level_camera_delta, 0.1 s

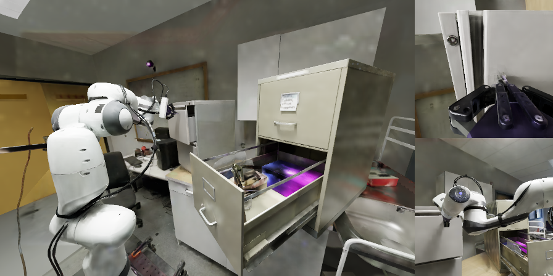R -244 47 1071, 67 27 69, -24 96 -14, 0. Camera 639, -1 24 97, 100 5 0

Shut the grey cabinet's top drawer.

R540495532506498492501
